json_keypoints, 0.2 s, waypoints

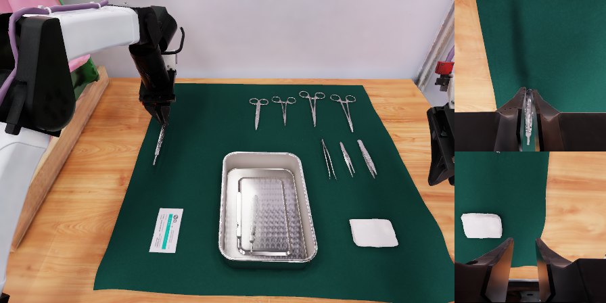R 254 -349 119, 36 1 -93, 2 -100 -1, 28. L 500 161 40, 28 -3 -96, -1 -100 2, 9. Camera -69 -10 494, 71 2 -70, 2 -100 -1
{"right": {"points": [210.8, -351.2, 231.1, 253.3, -325.4, 119.2, 254.0, -373.4, 118.8]}, "left": {"points": [466.2, 164.2, 154.8, 500.2, 146.4, 40.1, 500.6, 175.6, 39.5]}}

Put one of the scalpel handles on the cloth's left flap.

{"right": {"points": [210.7, -351.1, 231.1, 253.4, -325.1, 119.4, 254.2, -373.5, 118.9]}, "left": {"points": [468.6, 167.1, 134.2, 498.4, 151.4, 18.6, 498.8, 171.3, 17.7]}}
